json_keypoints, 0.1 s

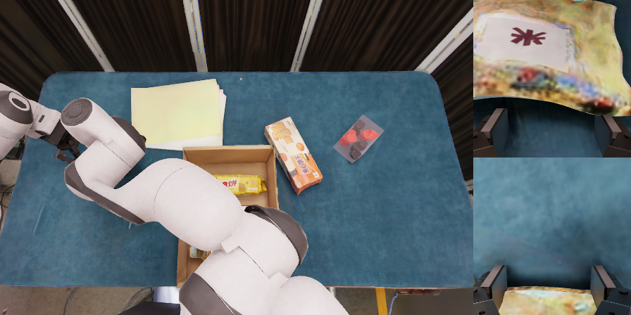R 508 339 15, 0 0 -100, -98 22 0, 60. L 535 455 19, -13 -53 -84, -97 23 1, 60. Camera 248 -4 876, 33 1 -94, 7 -100 1
{"right": {"points": [508.5, 338.5, 134.7, 547.4, 330.1, 14.6, 469.6, 347.8, 14.7]}, "left": {"points": [550.4, 519.0, 119.3, 496.1, 464.5, 18.9, 574.0, 446.3, 18.5]}}

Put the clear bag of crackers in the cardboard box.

{"right": {"points": [509.0, 342.2, 134.8, 548.5, 336.1, 14.8, 470.6, 354.1, 14.9]}, "left": {"points": [553.4, 509.5, 119.0, 495.0, 457.0, 19.7, 571.6, 433.4, 19.6]}}
